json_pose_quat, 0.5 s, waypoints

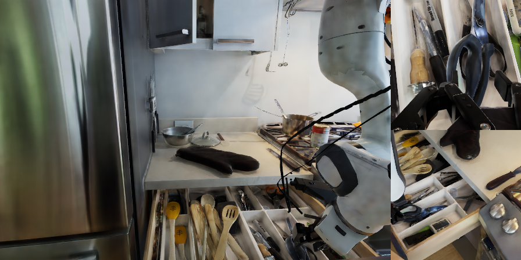R 303 45 -70, 50 -9 -86, -49 -85 -19, 51. Camera -9 540 400, 87 -41 -26, -43 -90 0
{"arm": {"position": [0.303, 0.045, -0.070], "rotation": [0.028, -0.926, 0.271, -0.263], "gripper": 0.051}}

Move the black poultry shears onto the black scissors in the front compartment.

{"arm": {"position": [0.325, 0.046, 0.034], "rotation": [0.028, -0.922, 0.269, -0.276], "gripper": 0.050}}
